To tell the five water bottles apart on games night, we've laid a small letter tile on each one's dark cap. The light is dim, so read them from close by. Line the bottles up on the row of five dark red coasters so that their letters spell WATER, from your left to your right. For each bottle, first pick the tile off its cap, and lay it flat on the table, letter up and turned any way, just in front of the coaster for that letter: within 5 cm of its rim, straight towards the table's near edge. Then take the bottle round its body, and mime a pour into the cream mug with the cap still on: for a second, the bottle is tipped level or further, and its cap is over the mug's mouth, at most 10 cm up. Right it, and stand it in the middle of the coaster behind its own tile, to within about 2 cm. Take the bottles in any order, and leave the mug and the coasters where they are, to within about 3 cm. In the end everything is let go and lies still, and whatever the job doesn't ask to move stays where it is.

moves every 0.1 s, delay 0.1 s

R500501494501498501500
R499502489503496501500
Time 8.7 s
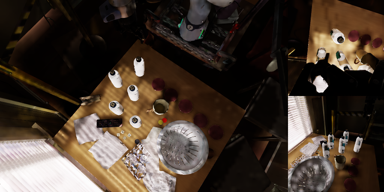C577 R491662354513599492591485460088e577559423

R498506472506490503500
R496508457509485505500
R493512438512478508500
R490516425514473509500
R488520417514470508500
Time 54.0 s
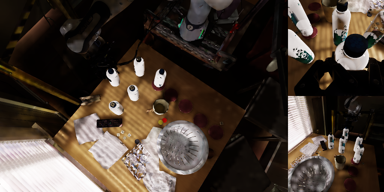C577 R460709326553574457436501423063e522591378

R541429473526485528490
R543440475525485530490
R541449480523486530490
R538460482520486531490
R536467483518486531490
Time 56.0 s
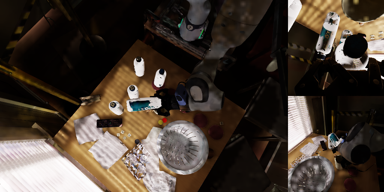C577 R511707288419558508508525404062e577577360

R500501490498497503490
R499496490497498501490
R500494491497498501490
R500495493497498501490
R500496494
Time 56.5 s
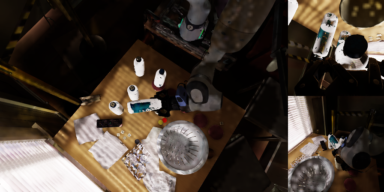C577 R511708286418557506510525404062e578579357

R500496496
R501497498
R501497499
R501498500
hold
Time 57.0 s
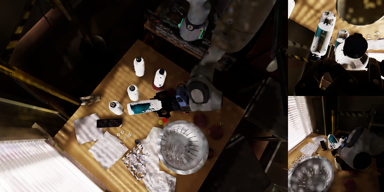C577 R511708285418556504511524403062e578579357

hold
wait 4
R504497502500502497490
R508495502500503495490
R520489503500506489490
R530485505501509483490
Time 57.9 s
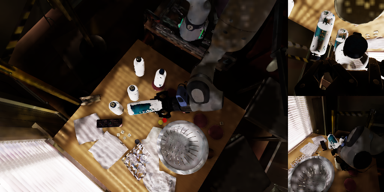C577 R512706284419558505510521403062e578577359

R544479505501511476490
R552475504501512471490
R556474504501513467490
R557474504501513466490
R558476504501513465490
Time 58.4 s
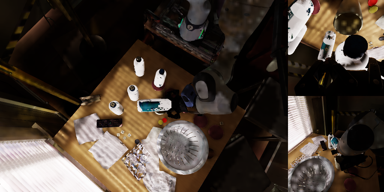C577 R530698284445582514500517401062e576571368

R559478504502512465490
R562482502502512465490
R564484500502511464490
R567488497501510463490
R569490494501509462490
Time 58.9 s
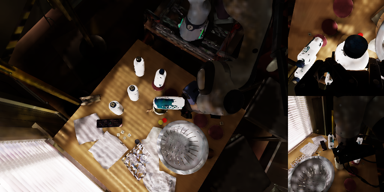C577 R550692285483597517492516402062e574567375

R572495489500508462490
R574498485500508462490
R577503477499507463490
R579508470498506464490
R580514459496504466490
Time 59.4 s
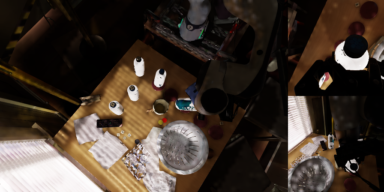C577 R575690281528595513487517402062e573567375

R580518451494503467490
R578522441492503470490
R576525434490503472490
R571530430489503476490
R568534429488503477490
